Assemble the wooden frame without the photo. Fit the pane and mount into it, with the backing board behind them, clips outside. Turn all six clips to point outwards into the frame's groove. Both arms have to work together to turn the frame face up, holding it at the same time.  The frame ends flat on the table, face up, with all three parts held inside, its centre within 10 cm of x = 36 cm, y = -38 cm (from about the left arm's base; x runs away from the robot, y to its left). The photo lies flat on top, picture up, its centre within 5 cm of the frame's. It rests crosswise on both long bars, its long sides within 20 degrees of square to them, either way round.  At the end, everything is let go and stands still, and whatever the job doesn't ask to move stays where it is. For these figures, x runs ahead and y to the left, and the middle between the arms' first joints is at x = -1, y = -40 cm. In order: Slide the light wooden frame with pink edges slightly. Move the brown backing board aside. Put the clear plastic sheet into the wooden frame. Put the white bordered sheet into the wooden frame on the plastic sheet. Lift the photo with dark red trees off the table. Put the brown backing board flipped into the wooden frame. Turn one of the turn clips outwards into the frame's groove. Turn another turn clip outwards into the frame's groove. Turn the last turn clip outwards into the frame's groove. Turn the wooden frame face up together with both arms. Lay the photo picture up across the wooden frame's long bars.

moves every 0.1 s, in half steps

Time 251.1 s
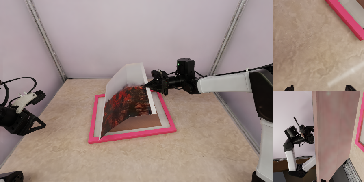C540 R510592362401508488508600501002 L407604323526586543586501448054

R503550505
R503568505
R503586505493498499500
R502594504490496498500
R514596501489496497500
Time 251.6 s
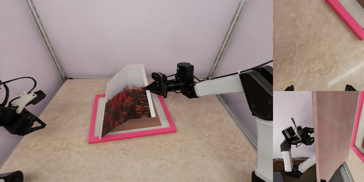C540 R510598364401507489506600504002 L407604323526586543586501448054

R524594499491496496500
R541598496492496493500
R550602496494496494500
R551612494495494491500
R546620489492494489500
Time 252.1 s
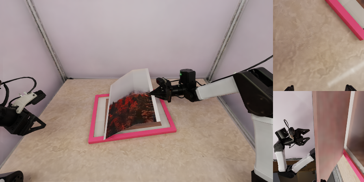C540 R518609367401509491509599506002 L407604323526586543586501448054

R529602482488492490500
R522598477488492490500
R516592475489492492500
R517590477489492492500
R516582478488494495500
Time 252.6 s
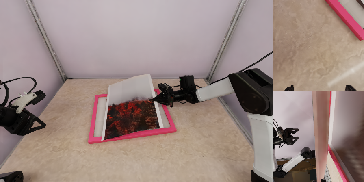C540 R522620367401514491514599506002 L407604323526586543586501448054

R514574479486494496500
R509564479487494498500
R507562478487494498500
R507560478487494498500
R507558478487494498500
